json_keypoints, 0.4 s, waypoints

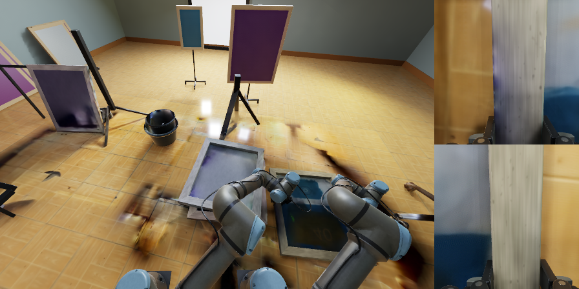R 412 -941 36, 0 -1 -100, -12 -99 1, 46. L 464 -479 40, 0 0 -100, -11 -99 0, 46. Camera -59 -42 1145, 70 -2 -71, -1 -100 2
{"right": {"points": [412.3, -939.6, 155.7, 416.6, -907.6, 35.5, 408.4, -973.5, 36.0]}, "left": {"points": [464.4, -479.2, 160.4, 460.5, -511.8, 40.3, 467.9, -446.0, 40.5]}}

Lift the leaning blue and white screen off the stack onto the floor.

{"right": {"points": [410.7, -939.2, 147.5, 412.1, -926.6, 27.5, 408.9, -952.7, 27.6]}, "left": {"points": [463.7, -479.4, 153.1, 462.0, -491.8, 33.0, 464.8, -466.5, 33.1]}}
